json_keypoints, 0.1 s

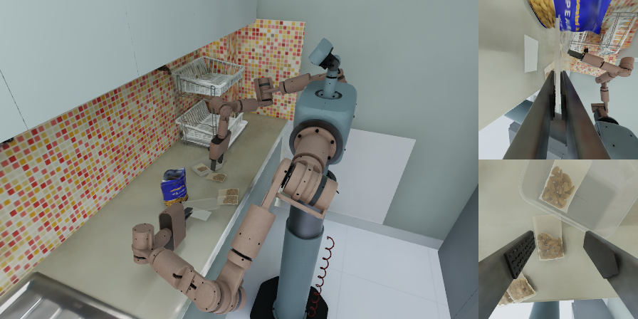R 506 -107 73, 20 -2 -98, -5 -100 1, 67. L 431 295 129, 11 -94 -33, 15 -31 94, 5. Camera -70 995 951, 31 -76 -56, -93 -38 0
{"right": {"points": [481.7, -104.6, 190.2, 508.2, -63.0, 72.4, 503.8, -150.0, 72.9]}, "left": {"points": [417.6, 408.0, 168.5, 433.0, 291.5, 141.0, 429.3, 299.1, 117.8]}}

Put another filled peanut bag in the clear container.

{"right": {"points": [477.6, -101.5, 187.5, 500.6, -57.9, 69.7, 499.3, -145.5, 69.6]}, "left": {"points": [417.7, 407.9, 168.7, 432.7, 292.2, 138.9, 429.6, 298.4, 120.1]}}
